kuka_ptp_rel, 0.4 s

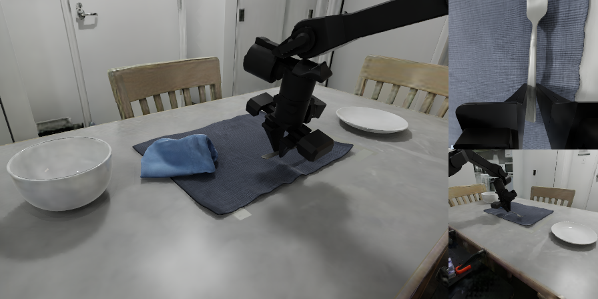R joints 11 144 123 -57 12 102, 530 64 39, 24 -17 -96, -97 2 -25, 10. Camera 193 514 320, 67 -58 -46, -64 -77 4

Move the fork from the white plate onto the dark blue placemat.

PTP_REL {A1 -0.05, A2 0.09, A3 -0.81, A4 0.91, A5 -0.02, A6 -0.10}
GRIP(0.0)
